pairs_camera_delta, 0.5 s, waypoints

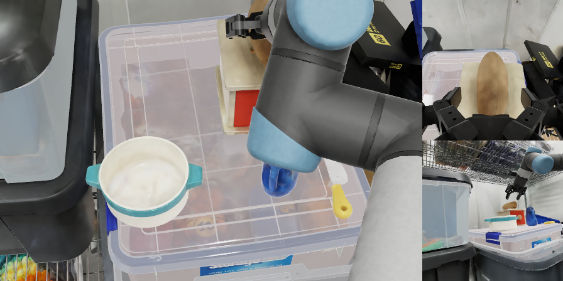R 90 -156 837, -7 -12 99, 100 -7 6, 85. Camera 999, 0 -62 -79

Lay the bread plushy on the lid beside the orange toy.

position x=-2 y=-2 z=+53 rotation rx=-2.1 ry=+0.0 rz=-0.7 grip=-1
